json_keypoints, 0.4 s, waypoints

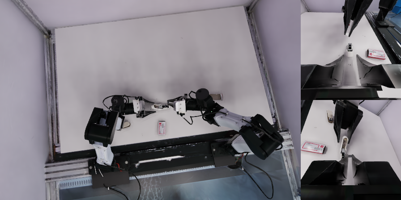R 256 -31 84, 21 92 -32, 92 -8 39, 11. L 252 56 47, 0 -100 -9, -100 0 2, 37. Camera 61 96 1163, 20 -3 -98, -14 -99 0
{"right": {"points": [230.7, -142.0, 123.0, 242.0, -30.0, 78.4, 270.6, -32.4, 90.5]}, "left": {"points": [252.0, 175.5, 57.9, 223.3, 56.0, 47.7, 280.4, 56.0, 46.4]}}

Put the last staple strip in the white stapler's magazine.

{"right": {"points": [226.5, -137.4, 105.9, 237.3, -24.9, 63.9, 259.3, -26.1, 72.9]}, "left": {"points": [252.2, 175.4, 58.1, 223.2, 55.8, 48.2, 281.0, 55.9, 47.2]}}
